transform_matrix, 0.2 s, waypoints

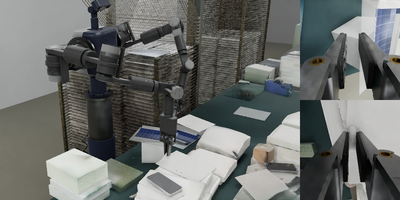R 539 -310 158, -1 0 -100, 93 -35 -1, 8. L 464 55 179, 0 -69 -72, 0 -72 69, 14. Camera 943 -1677 951, -32 88 -34, 94 34 0
right matrix: 0.355 0.935 -0.008 0.539 0.935 -0.355 -0.001 -0.310 -0.004 -0.007 -1.000 0.158; gripper: 0.008
left matrix: 1.000 -0.003 0.004 0.464 0.000 -0.720 -0.694 0.055 0.005 0.694 -0.720 0.179; gripper: 0.014

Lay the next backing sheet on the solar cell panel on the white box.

right matrix: 0.359 0.933 -0.005 0.541 0.933 -0.359 0.003 -0.311 0.001 -0.006 -1.000 0.189; gripper: 0.000
left matrix: 1.000 -0.003 0.004 0.464 0.001 -0.720 -0.694 0.055 0.004 0.694 -0.720 0.179; gripper: 0.015
